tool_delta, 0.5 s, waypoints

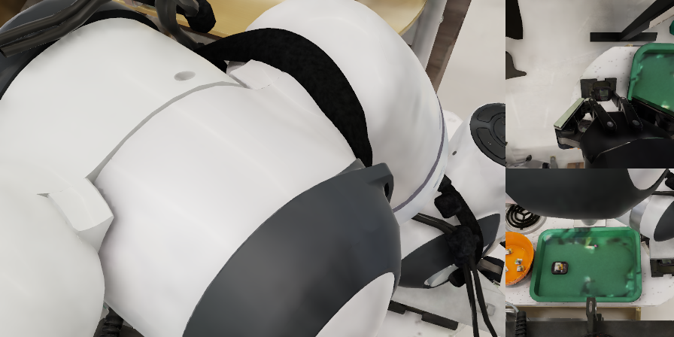R 208 915 341, -1 100 -1, -95 -1 32, 43. Camera 954, 0 88 48, 100 0 0

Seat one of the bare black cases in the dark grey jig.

R507502496500500499490
